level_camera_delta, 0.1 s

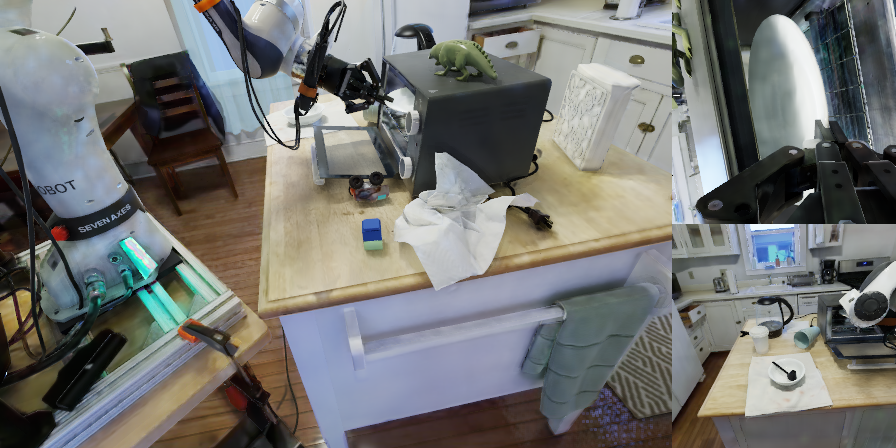R 87 252 764, 86 44 -26, -43 90 12, 3. Camera 392, -7 61 79, 99 12 0

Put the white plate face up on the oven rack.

R539519515499496501497
